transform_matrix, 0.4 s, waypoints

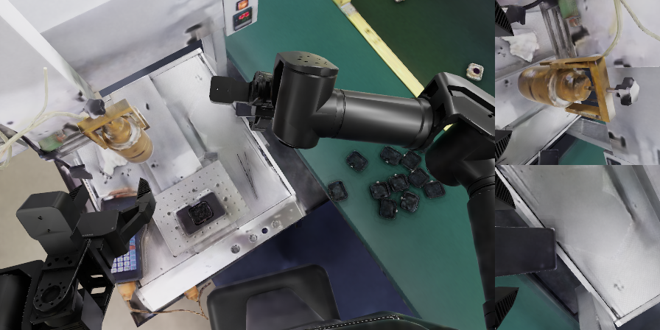R 536 -60 35, 35 11 -93, 91 -29 30, 82. L 371 233 211, 80 -12 -59, -13 -99 2, 94. Camera 208 38 754, 25 -6 -97, -23 -97 0
right matrix: 0.235 0.907 0.348 0.536 0.951 -0.289 0.112 -0.060 0.202 0.305 -0.931 0.035; gripper: 0.082
left matrix: 0.586 -0.126 0.800 0.371 -0.056 -0.992 -0.115 0.233 0.808 0.023 -0.588 0.211; gripper: 0.094

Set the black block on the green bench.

right matrix: 0.220 0.908 0.357 0.538 0.957 -0.272 0.100 -0.055 0.187 0.319 -0.929 0.036; gripper: 0.083
